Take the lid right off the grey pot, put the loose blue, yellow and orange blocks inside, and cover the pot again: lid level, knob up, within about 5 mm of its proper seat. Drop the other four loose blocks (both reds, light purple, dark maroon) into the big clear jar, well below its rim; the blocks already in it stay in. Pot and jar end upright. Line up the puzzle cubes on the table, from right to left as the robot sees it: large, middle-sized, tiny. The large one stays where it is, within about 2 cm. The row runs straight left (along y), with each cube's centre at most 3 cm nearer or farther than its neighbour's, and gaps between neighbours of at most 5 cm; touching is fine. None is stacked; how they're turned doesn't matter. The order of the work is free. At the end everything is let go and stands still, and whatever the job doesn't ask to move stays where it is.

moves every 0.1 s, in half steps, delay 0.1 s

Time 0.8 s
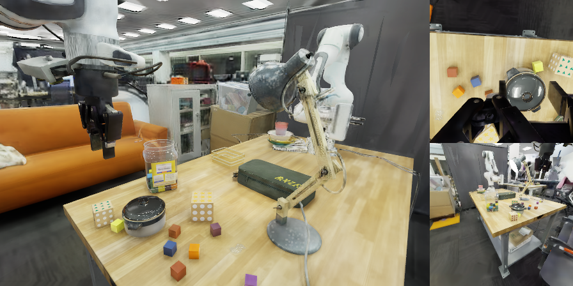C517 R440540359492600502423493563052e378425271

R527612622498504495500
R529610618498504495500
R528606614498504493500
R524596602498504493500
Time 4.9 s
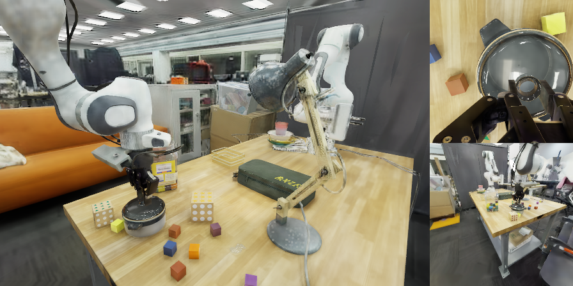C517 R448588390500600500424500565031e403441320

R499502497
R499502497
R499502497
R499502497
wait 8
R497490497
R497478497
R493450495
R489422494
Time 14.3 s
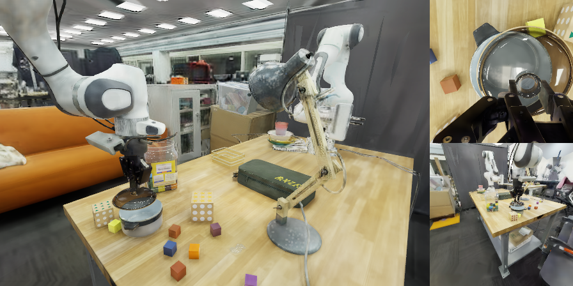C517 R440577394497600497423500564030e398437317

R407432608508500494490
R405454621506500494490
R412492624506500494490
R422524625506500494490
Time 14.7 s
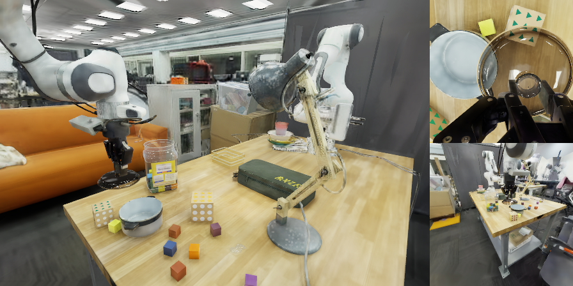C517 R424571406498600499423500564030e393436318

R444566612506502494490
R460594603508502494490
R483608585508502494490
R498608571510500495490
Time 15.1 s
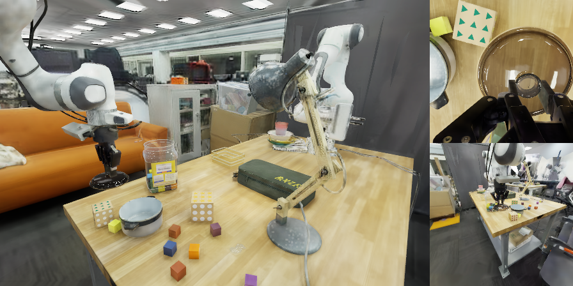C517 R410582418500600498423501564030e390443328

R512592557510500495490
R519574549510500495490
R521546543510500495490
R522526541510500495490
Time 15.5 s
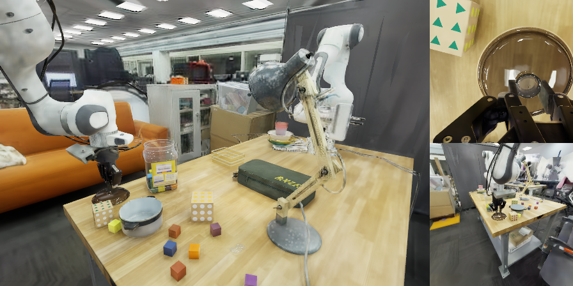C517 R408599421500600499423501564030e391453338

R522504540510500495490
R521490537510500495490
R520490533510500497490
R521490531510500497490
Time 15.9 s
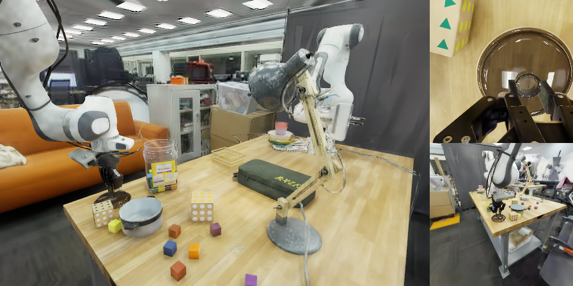C517 R409602422500600499423501564030e392456340

R521490531510500497490
R521490531510500497490
R519490526508500496520
R516492516505500498520
R510492508503500499520
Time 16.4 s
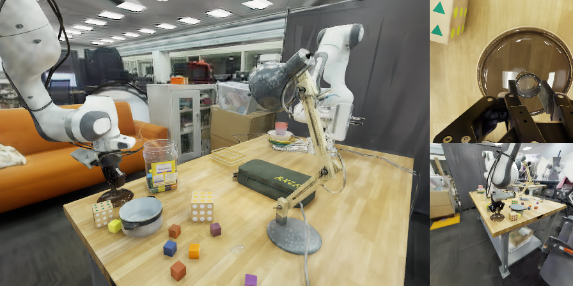C517 R410602426502600502423500564034e392456341

R504494501500500500513
R501496498
R497498497
R495498496
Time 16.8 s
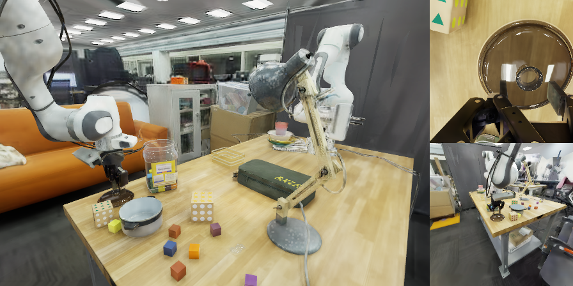C517 R411601427502600503423500564050e393456341

R495498496
R495498496
R495498496
R495498496
R495498496
R497498497
R499498497
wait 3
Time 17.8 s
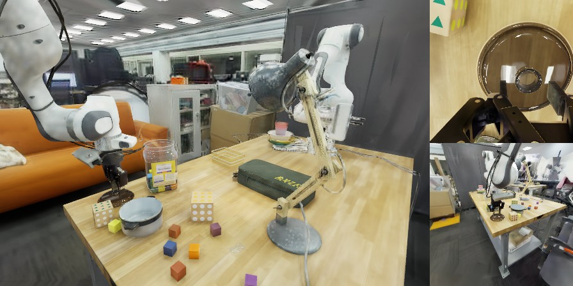C517 R411601426502600503423500564050e393456341

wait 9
R499484497
R499468497
R501450479500506500530
R501438460500512500530
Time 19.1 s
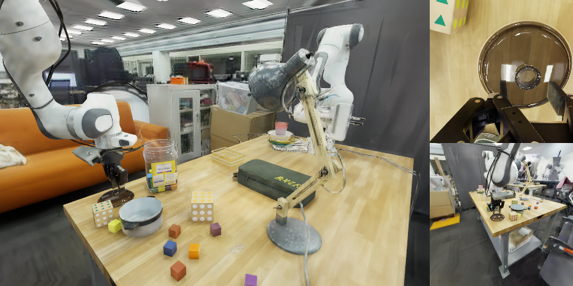C517 R411599427502600503424500564052e392455340

R503438425499518502527
R505440396499522502518
R507448375499526504509
R508454367499526502500
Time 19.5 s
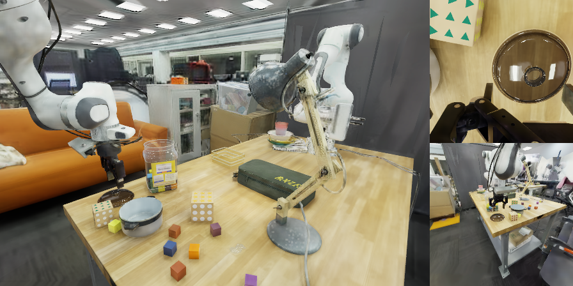C517 R412591419502600502429500570080e392448333

R507462375501526503500
R506470386504524501500
R503482406506520502500
R502492420506518502500
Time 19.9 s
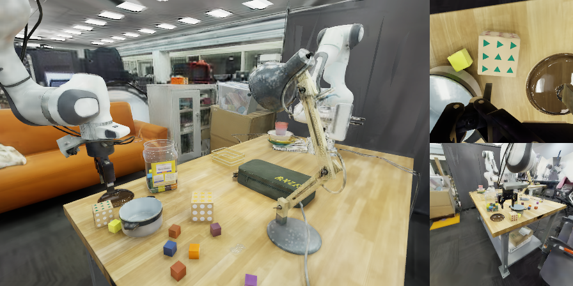C517 R414586402501600499438501578080e391439323

R501498449506512500500
R501500473506508500500
R501498490506506500500
R503498497506504500500
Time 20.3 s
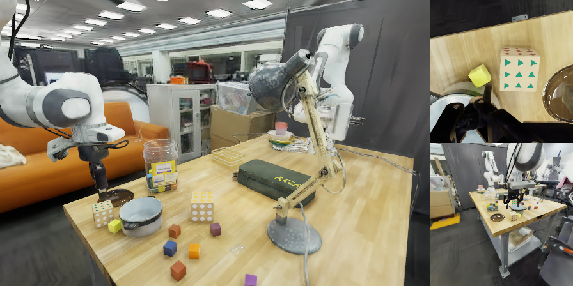C517 R414586394500600499441501581080e390436318

R504498499506504500500
R504498501506504500500
hold
hold
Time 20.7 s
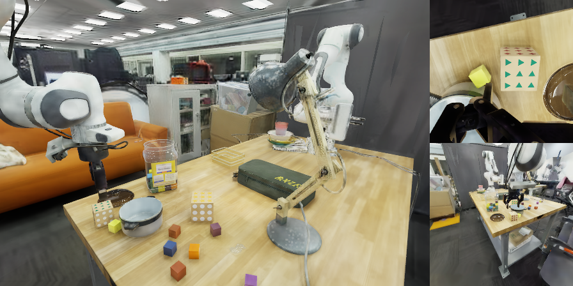C517 R414586394500600501443500582080e390436318

hold
hold
hold
hold
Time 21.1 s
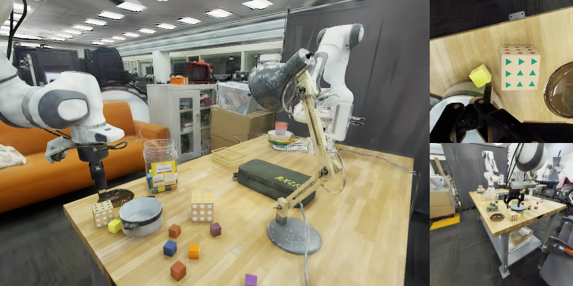C517 R414585394500600502444499583080e390436317

hold
hold
hold
hold
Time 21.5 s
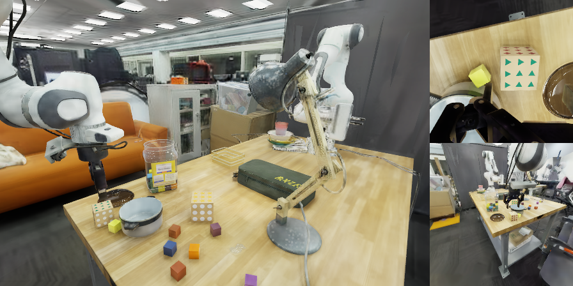C517 R414585394500600502443499582080e390436318

hold
R501528498498498499500
R501552496
R503576499
R502594501
R502590505
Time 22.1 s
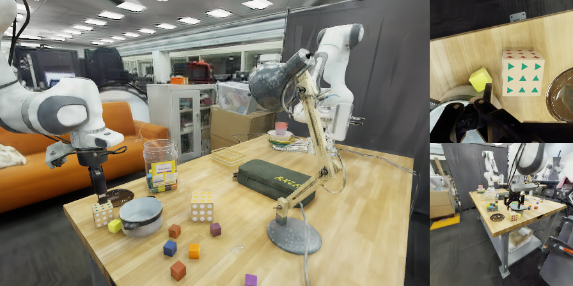C517 R414591393501600502442499582080e390438321

R504580508
R504556514
R502534518
R502520518
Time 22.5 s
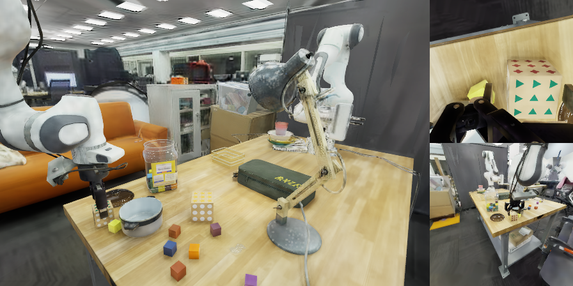C517 R414599392501600501442500582080e392442327

R502512518
R501510515499498502460
R499512515499498502460
R499512510499500502460
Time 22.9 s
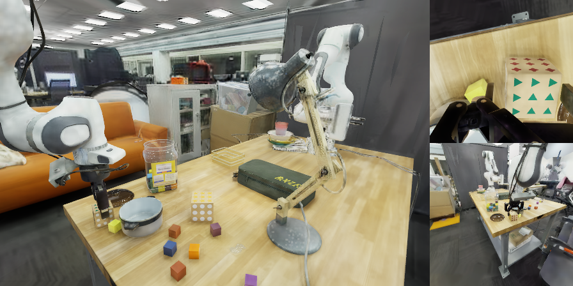C517 R415600393501600501442500581067e392443328

R498512506499500502460
R499508504499500502460
R497504501499500502460
R498506499499500502460
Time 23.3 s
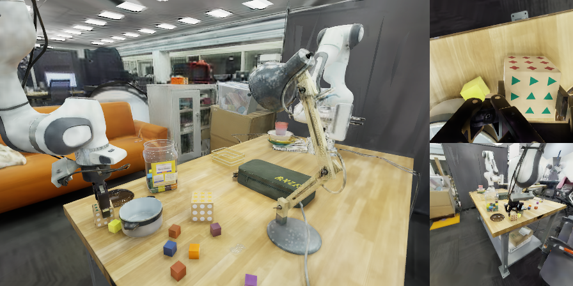C517 R415601394501600501442499581054e392444329

R498506499499500502460
R498506499
R498506499
R498504499
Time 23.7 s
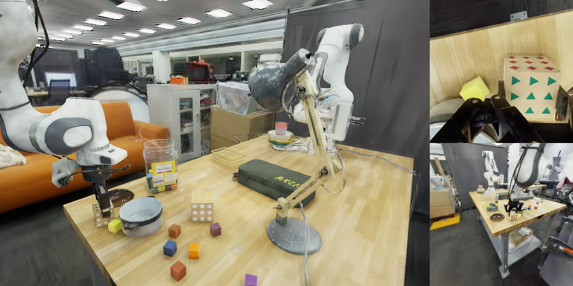C517 R415601394500600502442499581054e393444329

R498504499
R496504499
R496504499
R496504499
R496504499
R496504499
R496504499
R496504499
R496504499
R496504499
R496504499
R496504499
R496504499
R496504499
R497486497
R497468497
R501444504498486499490
R505422510498474499490
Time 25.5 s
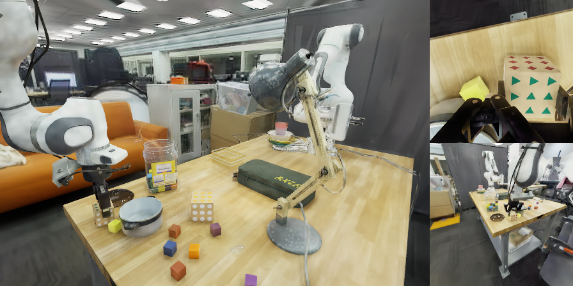C517 R414600395500600501441499580054e393443328

R522400533499454497490
R540388550501442498490
R564394565501432496490
R581406571499426496490
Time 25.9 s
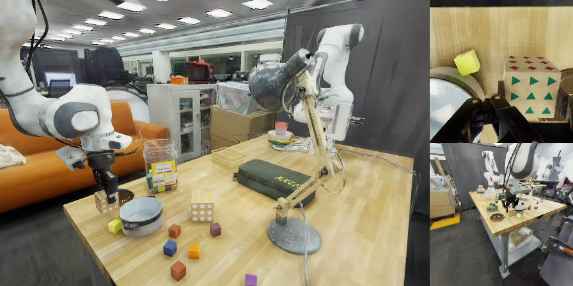C517 R417591401499600501425498566054e394441325

R596426572499424496490
R604442572498424495490
R614462569498422495490
R619478567498422495490
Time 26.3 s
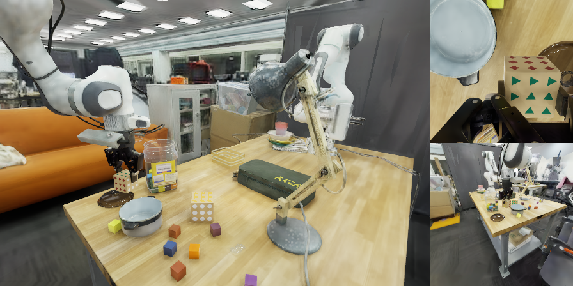C517 R432579413499600502404498528054e400443324

R626492559498422495490
R632498552498422495490
R637508539498422495490
R637514531498422495490
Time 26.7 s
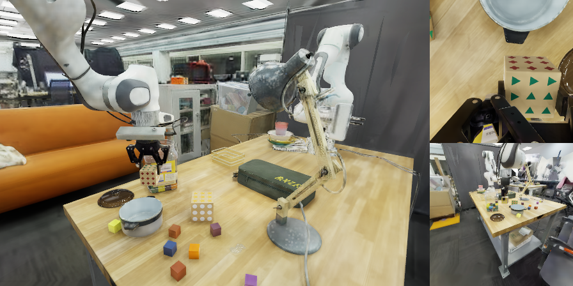C517 R447579420498600502400499493054e408449328

R635528520498422495490
R630538511498422495490
R606552505498428493490
R585562504500434494490
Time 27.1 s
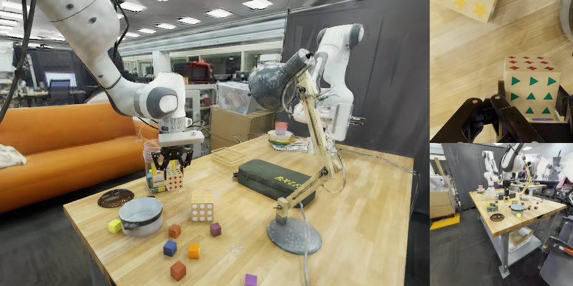C517 R466585421498600501410499455054e419459330

R553562506498452493490
R530558511500466494490
R516542514500480494490
R512528515501488492490
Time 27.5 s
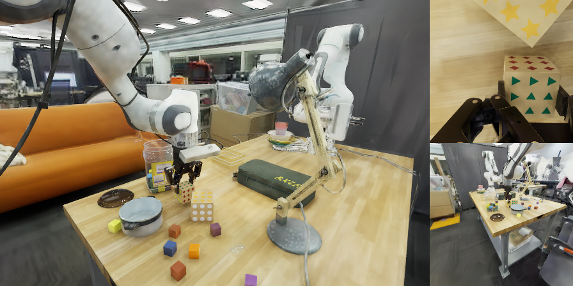C517 R473597420497600500423498436054e426468332

R514508513501494492490
R516492510501496492490
R513492506501496492490
R511492504501496492490
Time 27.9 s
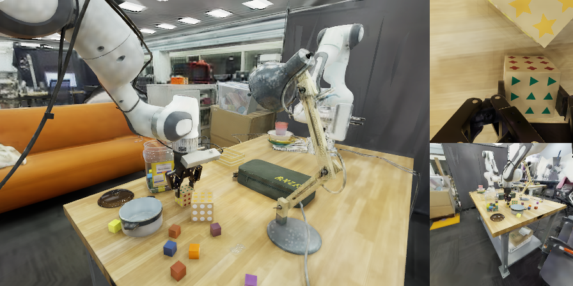C517 R474601422497600501425498434054e427471333

R511492504501496492490
R512492502501496492490
R510492501500498494515
R506492500499500496515
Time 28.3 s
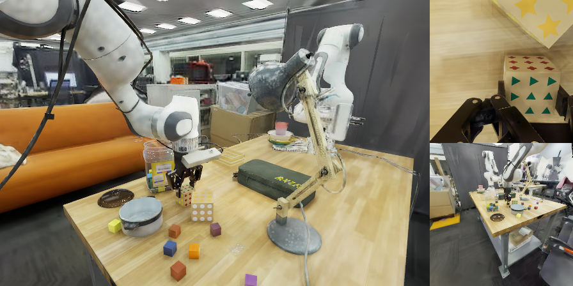C517 R475601422499600501426500433054e427471333

R504492499499500496515
R503492499499502497509
R501492498
R499494497
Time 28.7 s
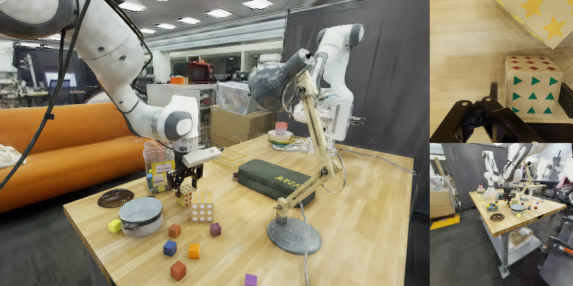C517 R475600422500600501426501432069e427471333

R499494497
R499494496
R499494496
R500496494
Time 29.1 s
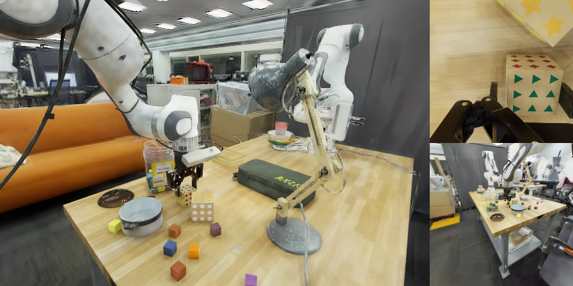C517 R475600423500600501426501433069e427471334

R498498493
R498500493
R496500494
R496500494
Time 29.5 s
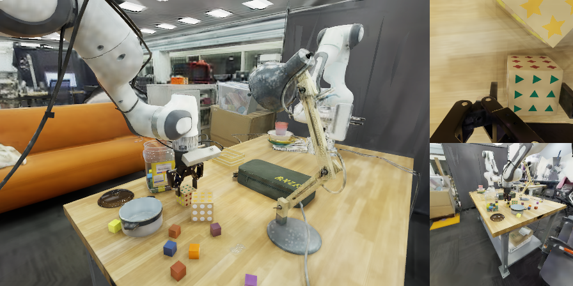C517 R476600423501600501425501433069e426471334

R497500497
R497500497
hold
hold
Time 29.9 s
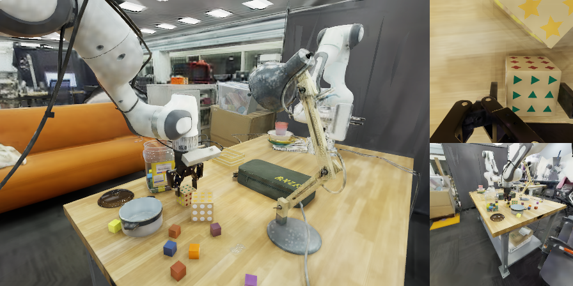C517 R475599422500600500425500433069e426470333

R499480497
R498460499
R497442497503508499500
R493432495506514500500
R476436485511532500486
R460444475516546501486
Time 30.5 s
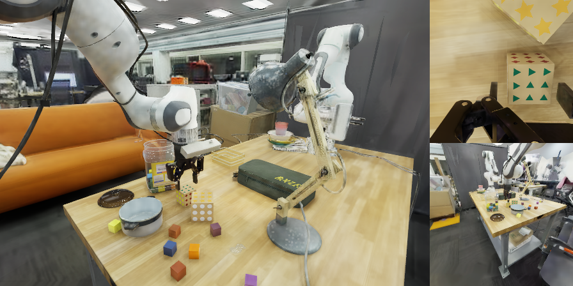C517 R476592422502600501423502437068e424466332

R445458464521558501489
R434468454523564500500
R427476447525568500500
R422480443526570498500
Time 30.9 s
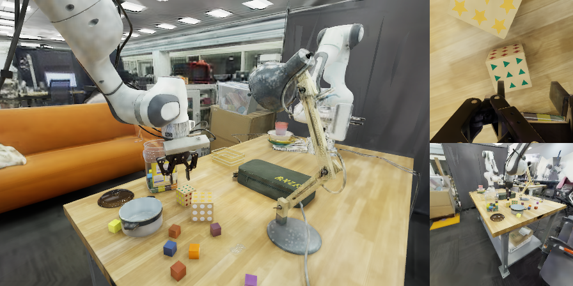C517 R469586419503599509408507462055e419456327

R422482443526572498500
R422482443526572498500
R424484446526572498500
R425486448526572498500
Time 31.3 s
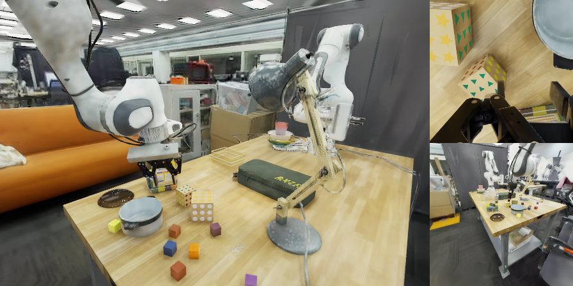C517 R458585411510598519401510498055e410446324

R424488450526572498500
R425490453526572498500
R427492453527570497500
R429494456527570497500
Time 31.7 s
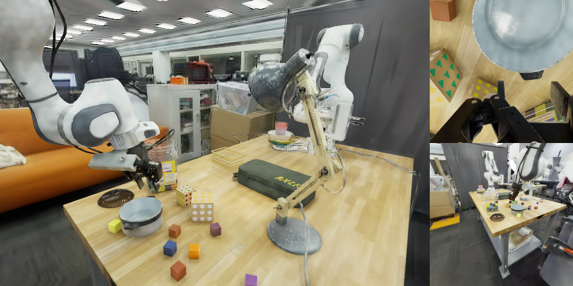C517 R447585403519595524407509536055e397441323

R430498459525570496500
R432500459525570496500
R437502463525568494500
R442506465526568492500
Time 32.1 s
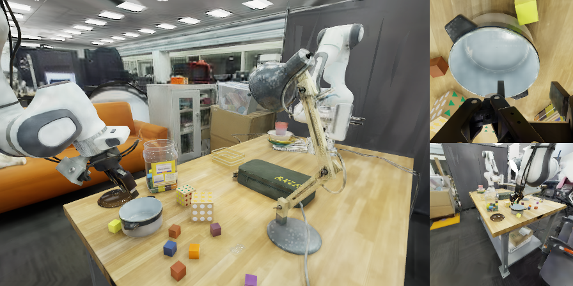C517 R435584394528592526428503569055e379440325

R451512466524568491500
R456516468523568489500
R459518473522566486500
R460520475522564484500
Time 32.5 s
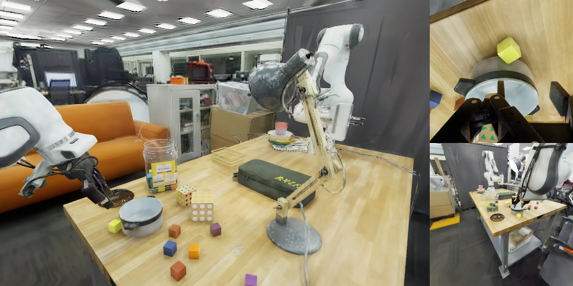C517 R423586385538590522463492593055e358443324

R471526486520556486500
R483532494517550487500
R502524507511532487500
R512514519506516489500
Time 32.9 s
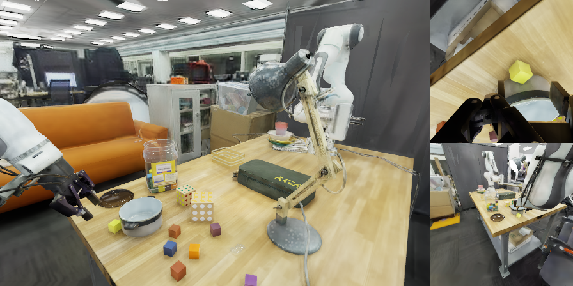C517 R416590378546587517491485598055e341449322

R515506531503504491500
R512504532502500494500
R506502532
R502504530
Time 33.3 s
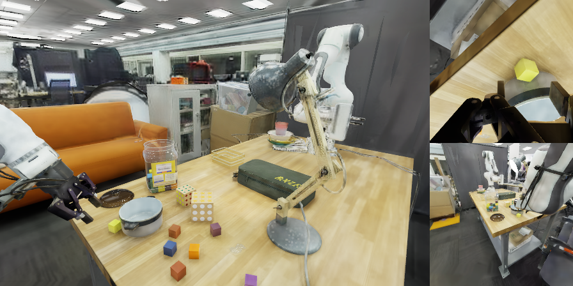C517 R418590378549586517493484599055e336453323

R502504526
R502504518
R504504508
R502502501
